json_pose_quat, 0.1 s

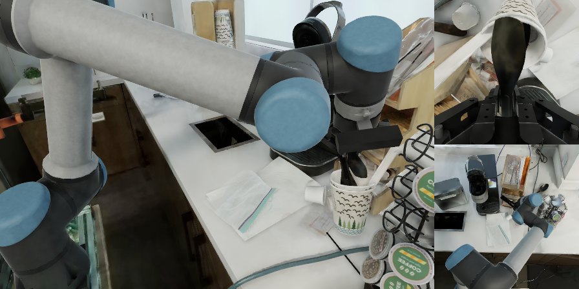R 663 -199 172, 41 32 -85, -80 57 -17, 17. Camera 208 -551 488, 34 81 -48, 90 -42 -8
{"arm": {"position": [0.663, -0.199, 0.172], "rotation": [0.266, -0.461, 0.846, 0.044], "gripper": 0.017}}

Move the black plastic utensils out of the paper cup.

{"arm": {"position": [0.658, -0.197, 0.188], "rotation": [0.266, -0.461, 0.845, 0.043], "gripper": 0.000}}
